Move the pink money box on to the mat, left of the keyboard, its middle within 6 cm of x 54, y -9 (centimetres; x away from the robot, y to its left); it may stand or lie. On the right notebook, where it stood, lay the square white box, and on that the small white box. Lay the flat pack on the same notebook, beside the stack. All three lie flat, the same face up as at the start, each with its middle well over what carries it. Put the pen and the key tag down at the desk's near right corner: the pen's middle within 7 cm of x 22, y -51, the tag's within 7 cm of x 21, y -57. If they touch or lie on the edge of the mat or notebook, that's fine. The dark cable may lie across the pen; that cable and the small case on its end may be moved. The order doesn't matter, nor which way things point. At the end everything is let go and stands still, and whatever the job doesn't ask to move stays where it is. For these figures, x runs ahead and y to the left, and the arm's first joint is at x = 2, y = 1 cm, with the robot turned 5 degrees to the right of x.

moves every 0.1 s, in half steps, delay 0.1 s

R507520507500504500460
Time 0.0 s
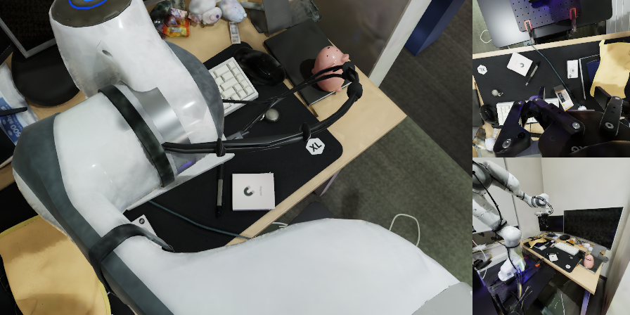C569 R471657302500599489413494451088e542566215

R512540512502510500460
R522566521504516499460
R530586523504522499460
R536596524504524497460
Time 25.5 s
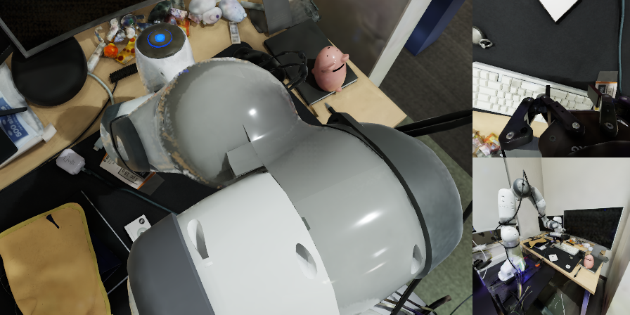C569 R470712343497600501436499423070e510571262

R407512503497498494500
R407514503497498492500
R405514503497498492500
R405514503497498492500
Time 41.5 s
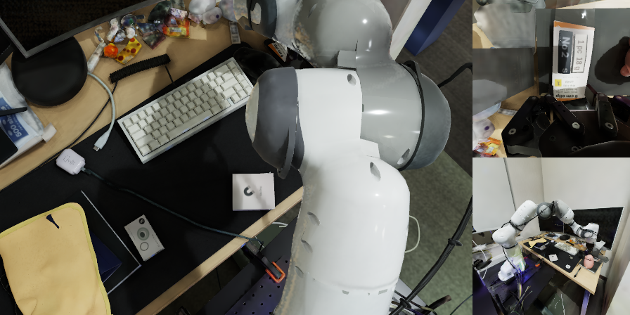C569 R530728409498600500550501414060e531607303

R503508506
hold
hold
R501498496
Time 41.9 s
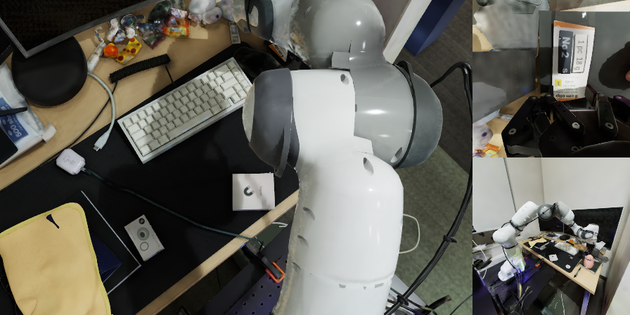C569 R531729411499600500551501414060e530609304

R499498496
R499498494
R499498494
R499498494
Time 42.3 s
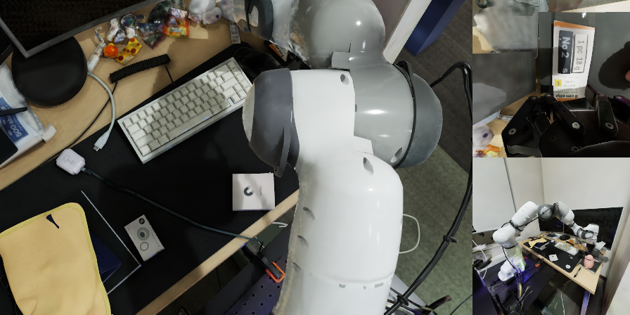C569 R531729411500600500550501414060e530609304

R499498494
R499498494
R499498494
R499498496498500500515
R499498496498500500515
R499498496498500500515
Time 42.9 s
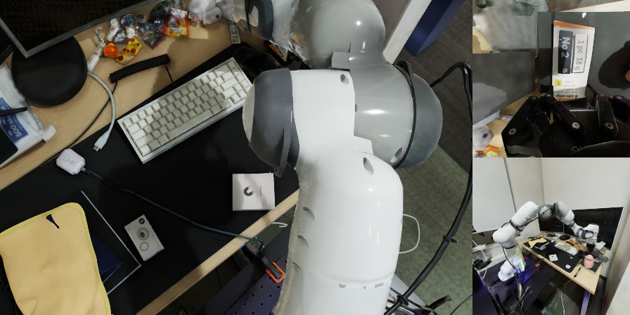C569 R531730411500600500550500413062e530609304

R500496498500500500509
R500496500
R500496500
R498496500
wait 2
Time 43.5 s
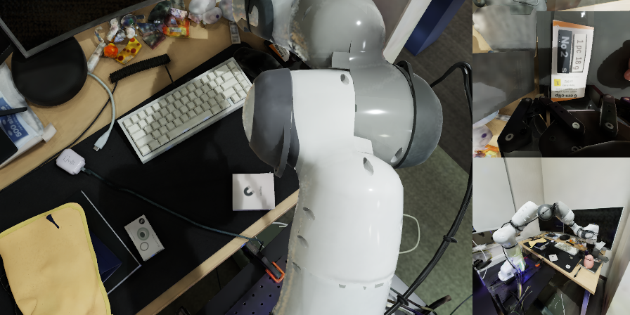C569 R531729410500600499550500413074e530609304

hold
hold
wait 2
R500474498500500502514
R500446498500500502514
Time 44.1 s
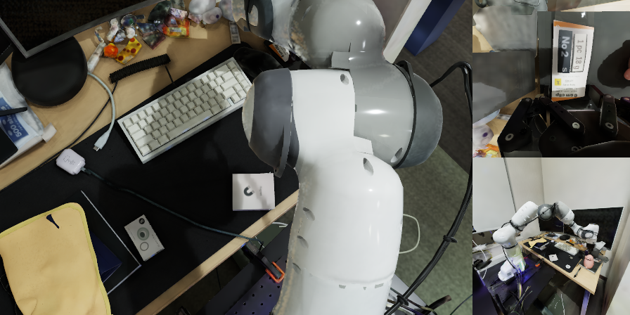C569 R531729411500600500550500413075e530609304

R501436496500512502512
R505434491498524502500
R509440482498538502500
R516448475498548502500
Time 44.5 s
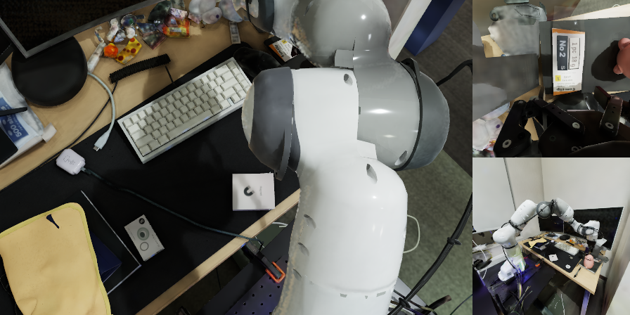C569 R531720411500600501544500410088e530605302

R523452470498554502500
R529452467499556504500
R530454463499556504500
R530454463499556504500
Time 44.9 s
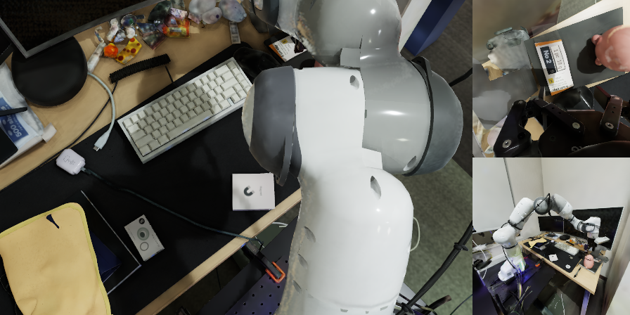C569 R535713409501600501519500402088e530599298

R530456461499556504500
R530458461499558504500
R530460459501558504500
R530460459501558504500
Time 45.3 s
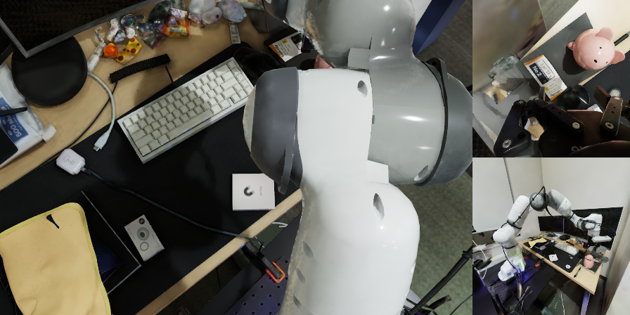C569 R541706404501600500490500401088e530594294

R532462458501556504500
R532462460501556504500
R532466460501556504500
R532468460501556504500
